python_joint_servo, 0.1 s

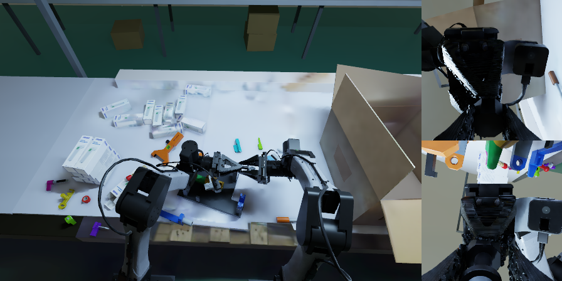R joints -6 106 76 -52 -76 86, 366 -100 192, 13 96 -24, -98 9 -20, 34. L joints -21 120 64 55 75 103, 369 -83 189, -10 -100 1, 21 -3 -98, 23. Camera -53 -8 872, 62 3 -78, 4 -100 -1
right.servo_j([-0.101, 1.854, 1.321, -0.902, -1.324, 1.497])
right.gripper.move(0.034)
left.servo_j([-0.361, 2.086, 1.119, 0.961, 1.304, 1.797])
left.gripper.move(0.023)

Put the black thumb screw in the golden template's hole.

right.servo_j([-0.126, 1.869, 1.353, -0.994, -1.331, 1.428])
right.gripper.move(0.033)
left.gripper.move(0.000)
